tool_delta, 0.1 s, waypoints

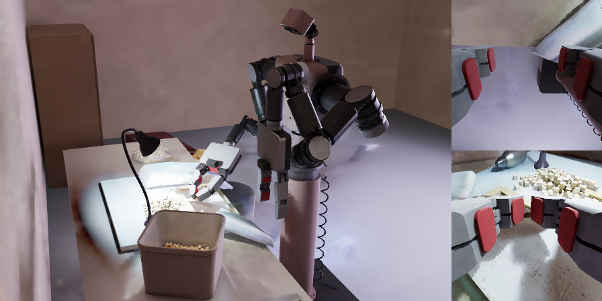R -115 820 1717, -46 52 -72, -83 2 55, 15. L 146 698 1396, 1 100 3, -34 -3 94, 104. Camera 851, 0 34 94, 100 0 0

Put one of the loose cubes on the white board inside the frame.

R499499500500501499499 L499502500500500500502
